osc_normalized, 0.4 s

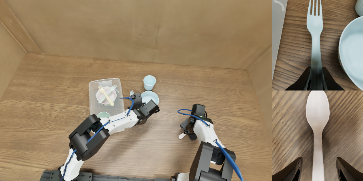R 279 -337 34, 11 -14 -98, -78 -63 0, 47. L 390 -33 51, 62 17 -77, 26 -96 0, 16. Camera 19 -40 924, 48 1 -88, 7 -100 2

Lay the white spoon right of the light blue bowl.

[0.028, -0.019, -0.052, -0.001, -0.016, -0.006, -0.02, 0.015, 0.000, -0.072, -0.015, -0.019, -0.015, 1.00]
